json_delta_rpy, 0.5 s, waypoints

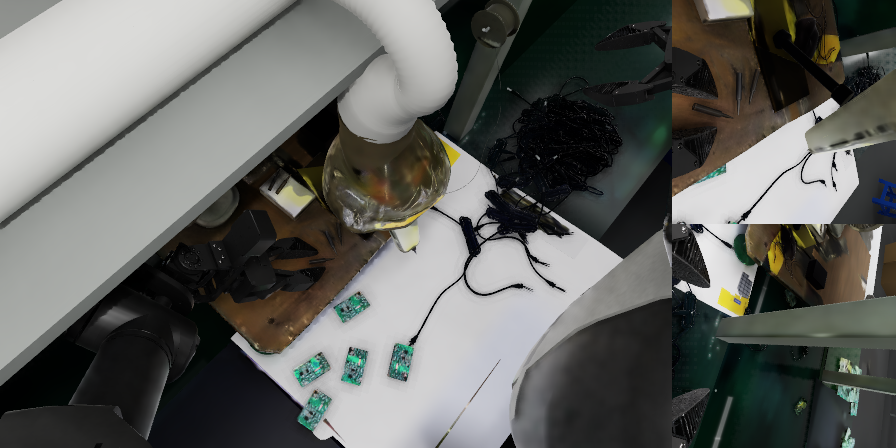R 270 -454 230, 76 28 -59, 35 -94 1, 92. L 395 60 96, -29 -71 -64, -93 38 1, 26. Camera 191 226 855, 27 -29 -92, -73 -69 0

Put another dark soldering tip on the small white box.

{"left": {"position": {"x": 0.8, "y": -2.6, "z": -3.5}, "rotation": {"roll": -0.1, "pitch": -0.4, "yaw": 0.6}, "grip": 0.00}}
